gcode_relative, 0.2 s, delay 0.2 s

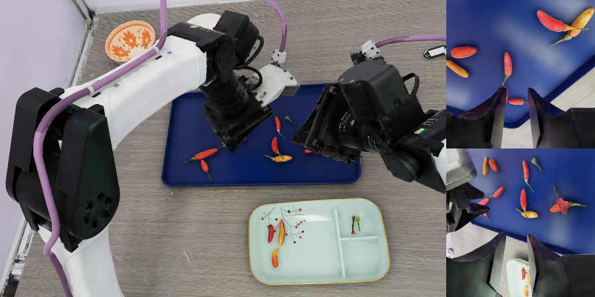R 327 19 95, 53 54 -65, -1 -76 -65, 27. L 355 155 50, 7 -14 -99, -83 -55 2, 28. Camera 0 0 704, 44 22 -87, 10 -97 -20

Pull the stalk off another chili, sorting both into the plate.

T1 G91 G1 X0.0 Y0.0 Z0.0 A0.0 B0.0 C0.0 S28.1
T2 G91 G1 X-0.5 Y-0.3 Z-0.3 A0.2 B0.0 C0.2 S29.5
